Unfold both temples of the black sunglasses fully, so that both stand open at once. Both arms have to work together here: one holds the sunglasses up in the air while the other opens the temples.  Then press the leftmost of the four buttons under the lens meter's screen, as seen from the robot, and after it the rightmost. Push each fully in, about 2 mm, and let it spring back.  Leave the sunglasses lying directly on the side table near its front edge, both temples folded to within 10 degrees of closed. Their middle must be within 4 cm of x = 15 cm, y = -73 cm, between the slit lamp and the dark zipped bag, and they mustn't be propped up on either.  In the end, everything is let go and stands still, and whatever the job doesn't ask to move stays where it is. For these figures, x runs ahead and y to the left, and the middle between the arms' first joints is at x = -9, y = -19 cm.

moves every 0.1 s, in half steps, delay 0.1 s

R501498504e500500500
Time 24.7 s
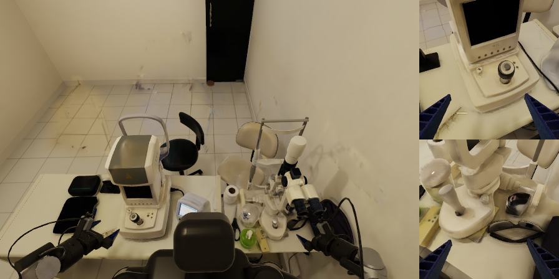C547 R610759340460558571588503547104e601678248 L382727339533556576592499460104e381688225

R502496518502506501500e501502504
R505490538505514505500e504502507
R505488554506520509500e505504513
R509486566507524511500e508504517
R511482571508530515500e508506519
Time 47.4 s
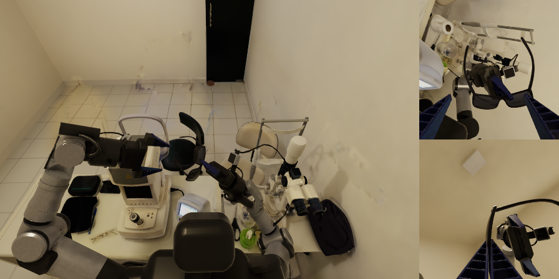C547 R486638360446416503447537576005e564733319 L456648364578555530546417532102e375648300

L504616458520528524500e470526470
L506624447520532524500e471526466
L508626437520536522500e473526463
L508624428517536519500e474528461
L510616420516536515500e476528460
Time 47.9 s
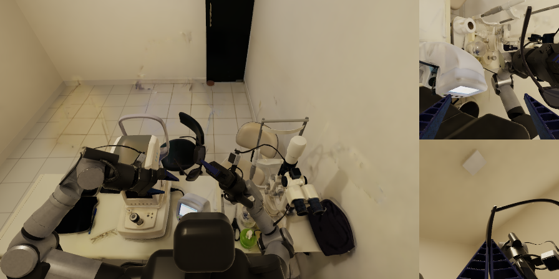C547 R486638360446416503447537576005e564733319 L458675352573565521566425501102e369654293

L509606418513534511500e481524463
L508592422511532510500e484522467
L509574432510526506500e487518472
L508552447507518503500e491514478
L504530466502512501500e495508487
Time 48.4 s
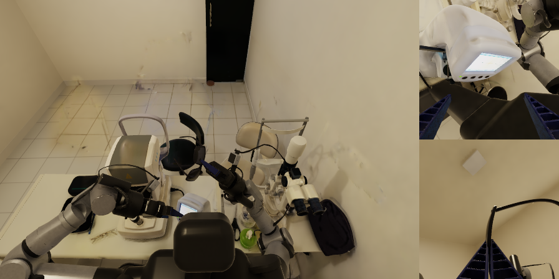C547 R486638360446416503447537576005e564733319 L460699331572569508568432472102e364660285

L501512487e499502496
hold
hold
hold
hold
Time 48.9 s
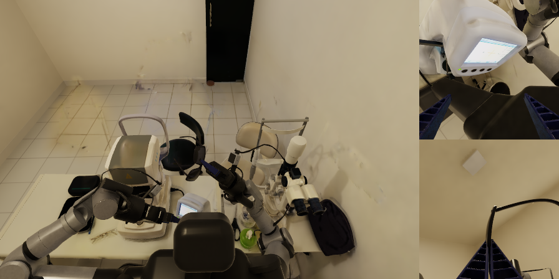C547 R486638360446416503447537576005e564733319 L460701330572569506568433470102e364660284

L511502502
L519504502
L519506502
L517506502
L517506502
L515506501
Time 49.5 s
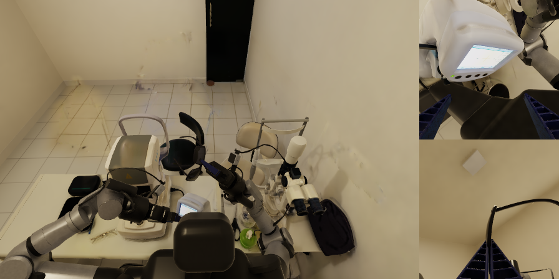C547 R486638360446416503447537576005e564733319 L465701331572569507567432470102e365659287

L512506499
L512506499
L511504502
L509504502
L509504502
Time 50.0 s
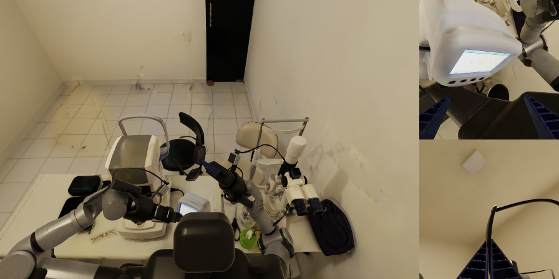C547 R486638360446416503447537576005e564733319 L468702331572569506567432470102e366658289

L508504500
L508506498
L506504501
L506504501
L506504501
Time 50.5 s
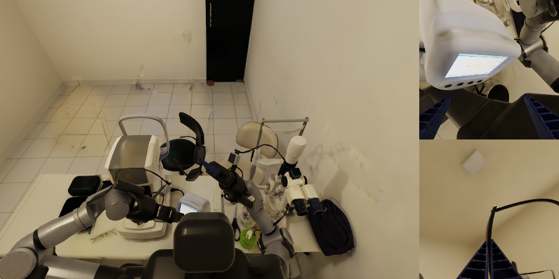C547 R486638360446416503447537576005e564733319 L470703331572569507567432470102e367657291

L504504501
L502506501
L503506503
L503506505
L501506506
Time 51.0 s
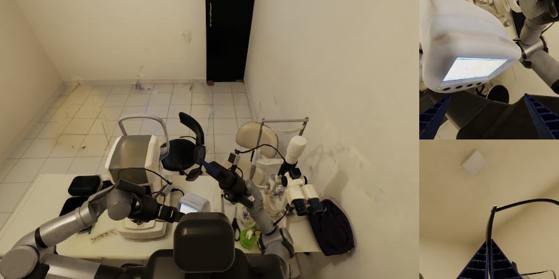C547 R486638360446416503447537576005e564733319 L471703332572569506567433470102e367657292

L501506506
L503506505
L501504506
L501502504
hold
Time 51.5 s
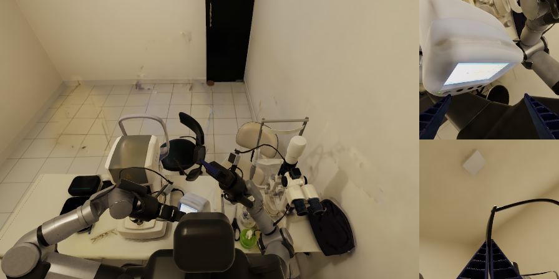C547 R486638360446416503447537576005e564733319 L471704332572569506567432470102e367656293

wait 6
L499494496
L500488490
L511488485
L521496485
L523500486
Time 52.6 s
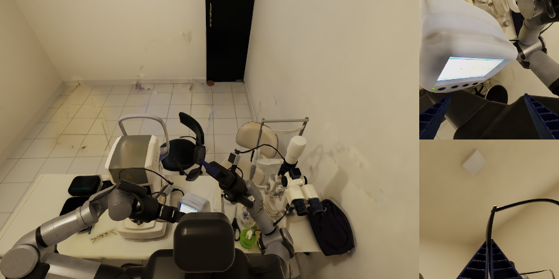C547 R486638360446416503447537576005e564733319 L472703330572569506568432471102e368656293

L522500487
L520500489
L516500490
L514500490
L515500492
